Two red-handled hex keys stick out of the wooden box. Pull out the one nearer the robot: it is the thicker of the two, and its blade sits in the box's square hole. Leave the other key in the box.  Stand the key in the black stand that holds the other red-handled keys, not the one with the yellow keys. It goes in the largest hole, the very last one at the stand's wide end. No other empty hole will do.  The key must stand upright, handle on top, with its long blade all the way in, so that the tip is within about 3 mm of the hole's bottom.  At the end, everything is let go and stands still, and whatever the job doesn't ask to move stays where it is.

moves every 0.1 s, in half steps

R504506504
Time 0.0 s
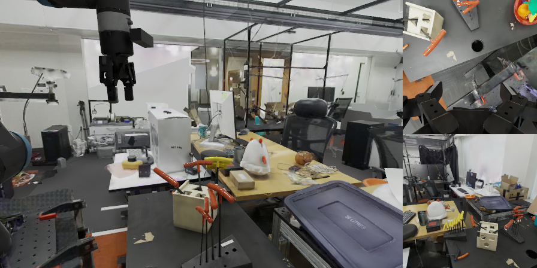C512 R449509390502600500493500400085

R515522513506504502500
R530546524512510503500
R545572537520516504500
R556594546526520504500
R560610551533522505500
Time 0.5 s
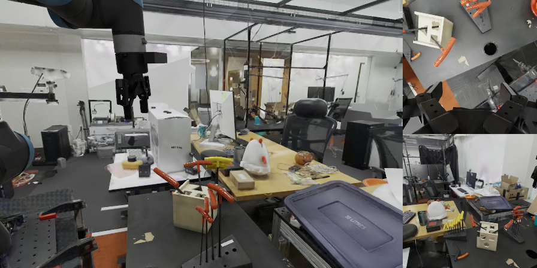C512 R458522397501599514483514402085

R558620554535526507500
R552626552539528509500
R546626550541528509500
R536622547543528511500
R524612544543528511500
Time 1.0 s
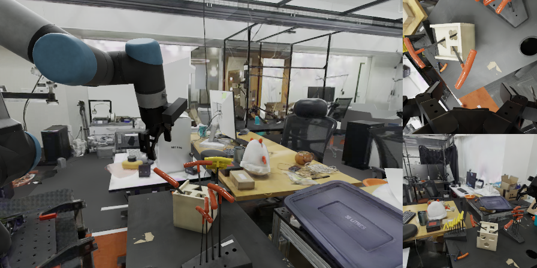C512 R469546407502591540465538415085

R509598539543528511500
R499582534541526509500
R490566529539524509500
R482552526535520509500
R478538520531518508500
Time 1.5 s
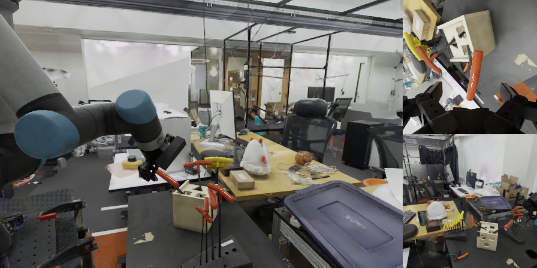C512 R470564416507573568446560441085

R479526518525514506500
R483516511521510506500
R487510507512506505500
R490506503506502504500
R494504500
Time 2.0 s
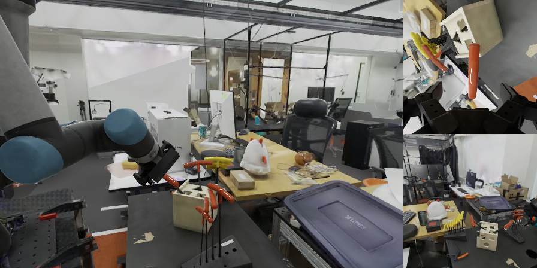C512 R467567418510565575441565452085

R496502500
R496502500
hold
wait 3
R501510508500500500485
R501518516500500500485
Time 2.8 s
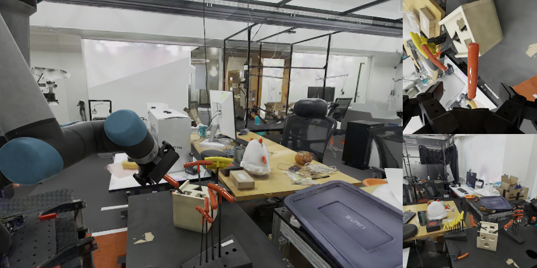C512 R467568419509565575441565452076

R504522520500500500487
R504522522500500500485
R506522522500500500485
R504524524500500500488
R506522524500500500487
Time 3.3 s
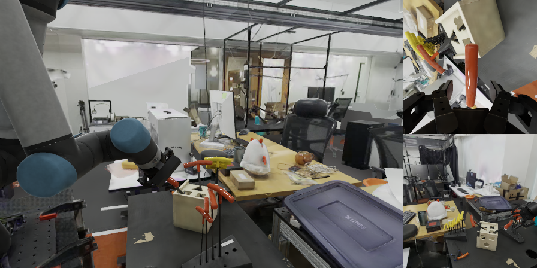C512 R467573423509565576441565452054

R504522526498500500487
R503514516498500500489
R503508510500500498494
R502506506500500498494
R502504506500500500460
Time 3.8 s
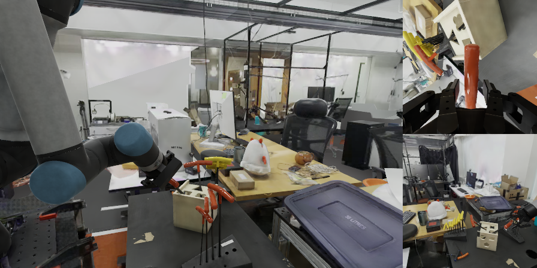C512 R468576427510565575441565452036

R500502504500500500464
R502500500500500500464
R502500500500500498476
R502500500500500500482
R502500500500500500482
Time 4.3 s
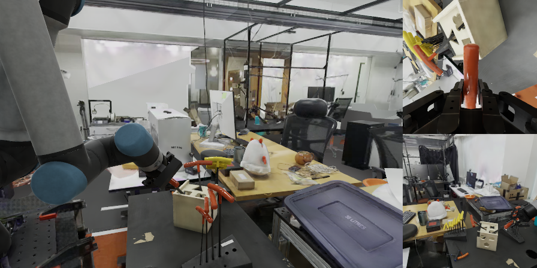C512 R468576427509565576441565452019

R502500500500500500482
hold
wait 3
R500492494
R499486490
R498466480
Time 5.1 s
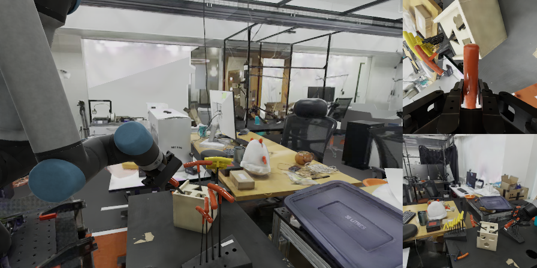C512 R468574426509565576440564452019

R498452474498500500490
R487428463496502502490
R475418458496504502490
R466398455494506506490
R464386457493508507490
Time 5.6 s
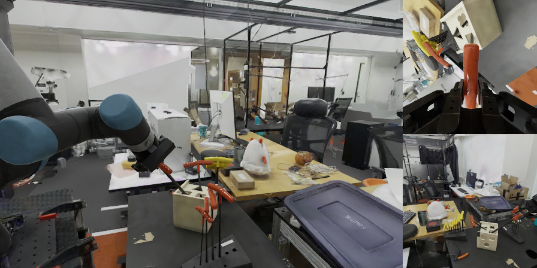C512 R463558417509568573437560452019

R469372466487510511490
R474370476485512511490
R491368485485512515490
R501366486485514515490
R529372486485514515490
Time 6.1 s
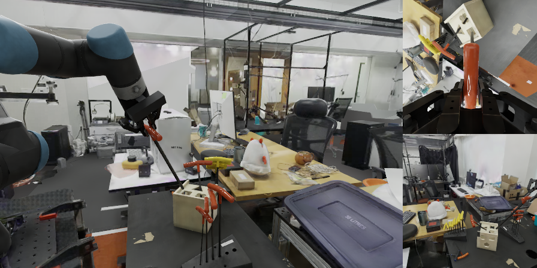C512 R460532412507575565427548452019

R547378484483514515490
R577398482483512515490
R591412481483514517490
R605426478483514517490
R607428479485514517490
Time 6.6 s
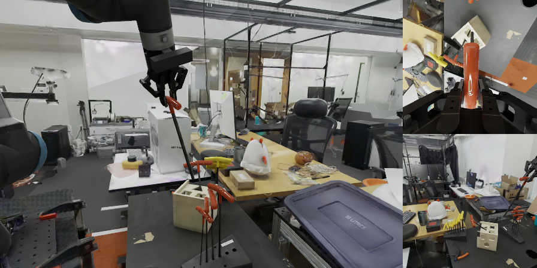C512 R479508407503585553416530456019

R611430479483514515490
R609430479485514517490
R609430479483514517490
R609430479485514517490
R611432479483514515490
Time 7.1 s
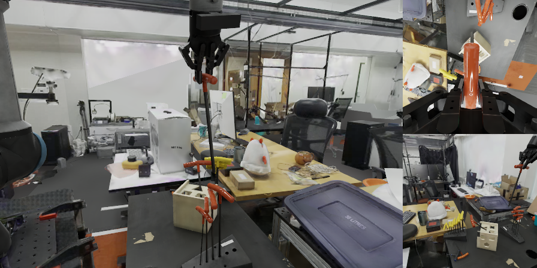C512 R504492402496591542408514463019

R609432479483514517490
R593440483485512515490
R579450486489510513490
R554466492493506509490
R540476495494504506490
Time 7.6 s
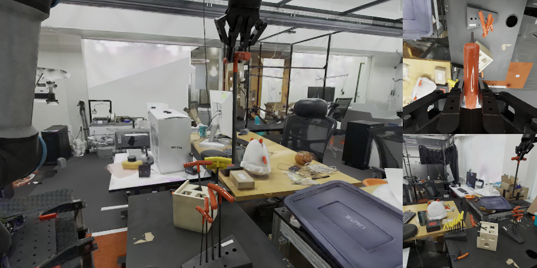C512 R522480398490594533405501469019

R516488499
R506496502
R498500502
hold
hold
R504512504
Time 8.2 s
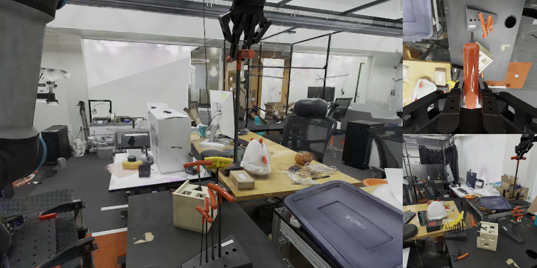C512 R524480398489594533405500470019

R514550503
R526604504
R532654503
R526686504
R512702503500498500490
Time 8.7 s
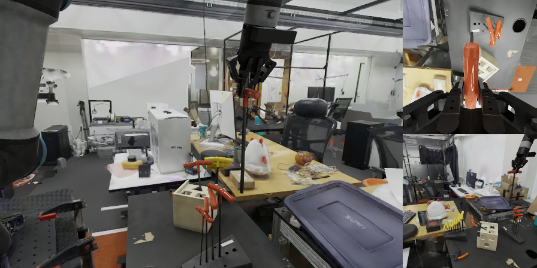C512 R529503398490594533405500470019

R494700504
R482680503
R474644504
R480592502
R488544501
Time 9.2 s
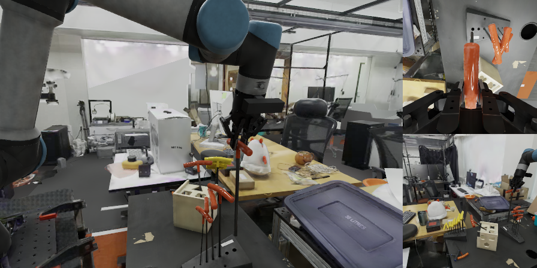C512 R526540399490594532405500469019

R496512500
R498504502
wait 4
R500518498
R501550492
R499564490
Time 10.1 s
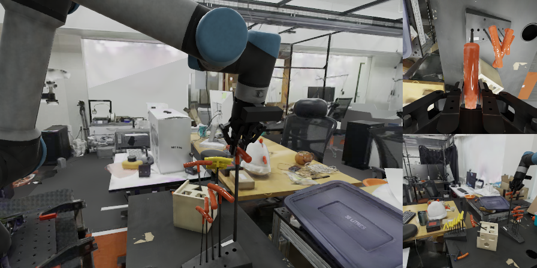C512 R525546398489594532405500469019

R499544492
R500514498
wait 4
R502504498
R502508500
R502510500
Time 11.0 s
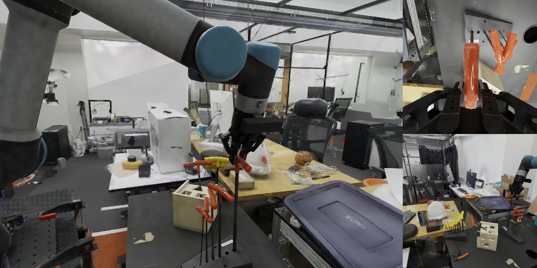C512 R525550398489594532405500469019

R500508500
R500508500
R500508500
R500508500
R498508500
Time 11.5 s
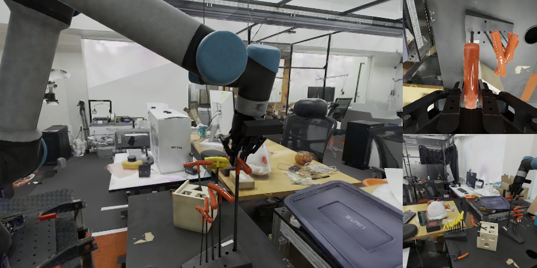C512 R526552398490594532405500469019

R498510500
R498512500
R500516500
R498518500
R498520500
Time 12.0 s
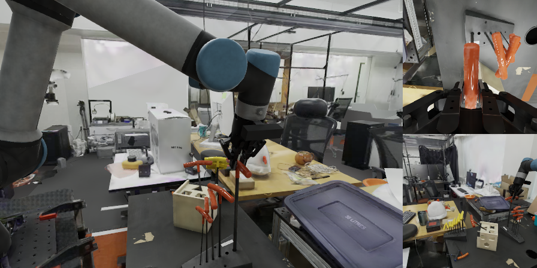C512 R526555398490594532405500469019

R498518500
R500518500
R500516500
R498514500
R498512500
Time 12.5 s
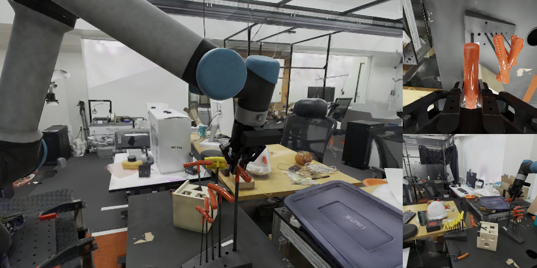C512 R526558398490594532405500469019

R498512500
R498510500
R498510500
R498508500
R500510500
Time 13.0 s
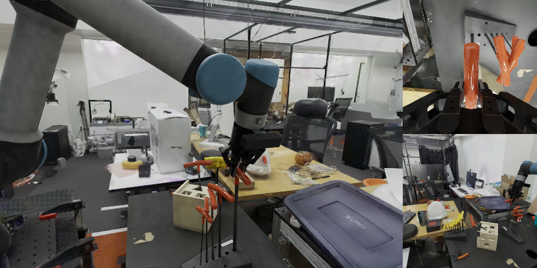C512 R525559398490594532405500469019

R500508500
R498508500
R498506500
R498508500
R500508500
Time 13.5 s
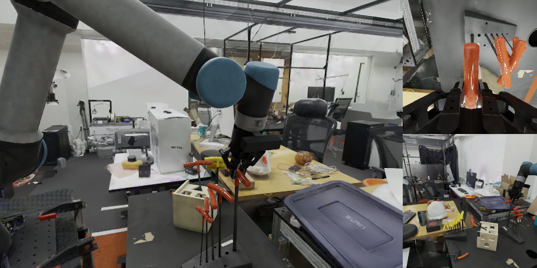C512 R526561398489594532405500469019

R498508500
R498506500
R498506500
R500506500
R500506500
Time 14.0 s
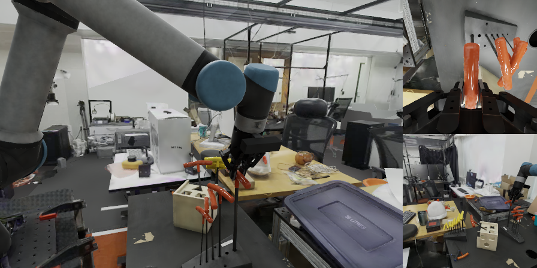C512 R526562398490594532405500469019

R498506500
R498506500
R498506500
R500500500
hold
hold
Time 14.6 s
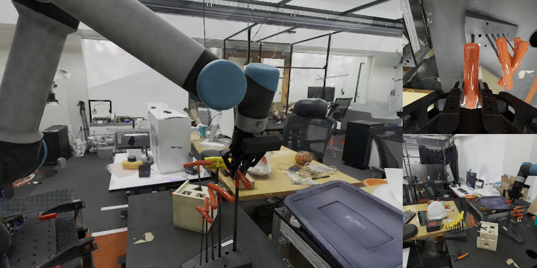C512 R526562398490594533405500469019

hold
hold
R500502500500500500522
R500500500500500500522
R500500500500500500522
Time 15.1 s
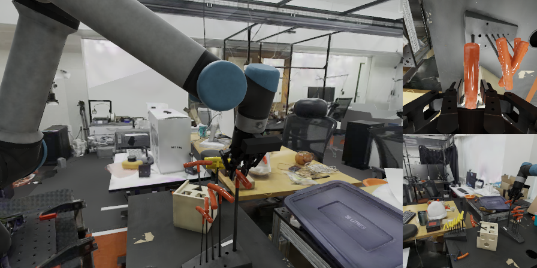C512 R526562398490594533405500469029

R498500500500500500512
hold
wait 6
R502482494
R505464488
R508438479500500498517
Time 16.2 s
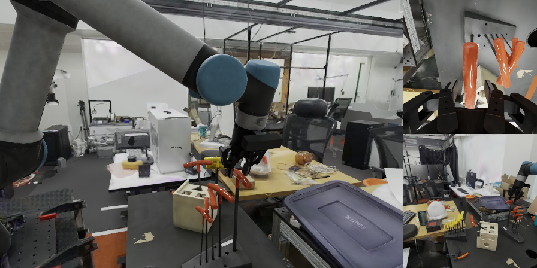C512 R526559397489594533405500469042

R510424473500500498517
R510416471500500498532
R510418471500500500519
R508436477500500500527
R507452483500500500514
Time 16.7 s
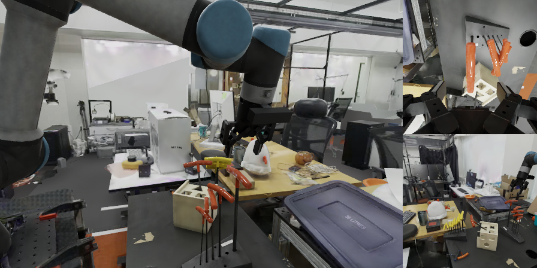C512 R528543391489594533405500469080

R505474492500500498510
R504486496
R502494496
R500496496
R500496498
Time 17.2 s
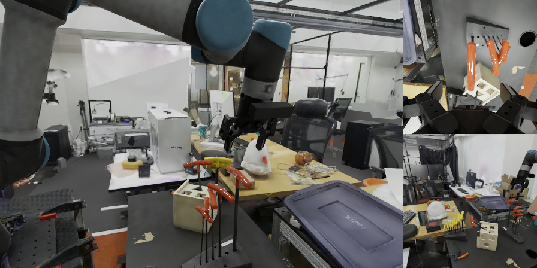C512 R528541391490594532405500469085

R500496498
hold
hold
hold
hold
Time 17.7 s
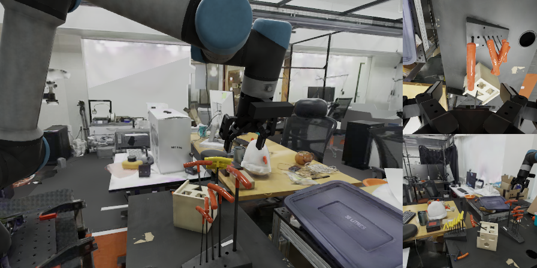C512 R528541391490594532405501469085

hold
hold
hold
hold
hold
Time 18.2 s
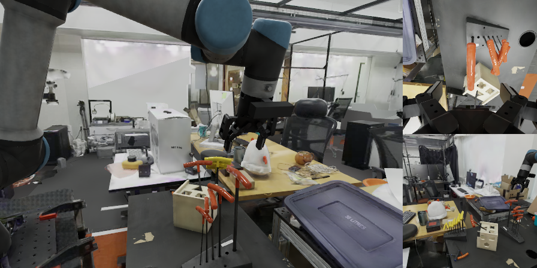C512 R528541391490594532405501469085

done
